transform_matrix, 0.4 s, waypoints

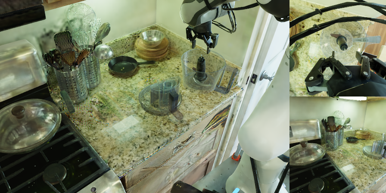R 493 -257 214, 4 -20 -98, -97 -25 1, 70. Camera -137 531 797, 60 -45 -66, -60 -80 0
matrix: 0.248 -0.968 0.045 0.493 -0.947 -0.252 -0.201 -0.257 0.205 0.007 -0.979 0.214; gripper: 0.070

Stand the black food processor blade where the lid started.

matrix: 0.215 -0.976 0.044 0.494 -0.955 -0.220 -0.198 -0.277 0.203 0.001 -0.979 0.127
